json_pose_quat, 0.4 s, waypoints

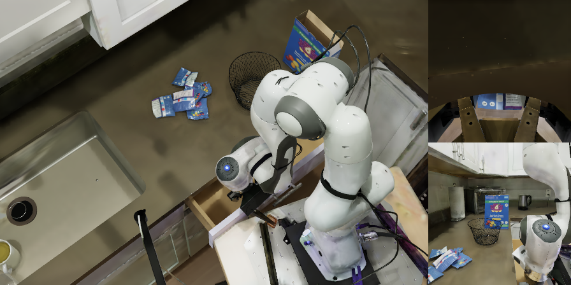R 236 155 -127, 8 -30 -95, 31 -90 31, 64. Camera -312 486 1575, 40 -15 -90, -34 -94 0
{"arm": {"position": [0.236, 0.155, -0.127], "rotation": [0.157, 0.974, 0.160, 0.016], "gripper": 0.064}}

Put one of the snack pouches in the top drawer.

{"arm": {"position": [0.247, 0.157, -0.146], "rotation": [0.159, 0.975, 0.156, 0.026], "gripper": 0.023}}
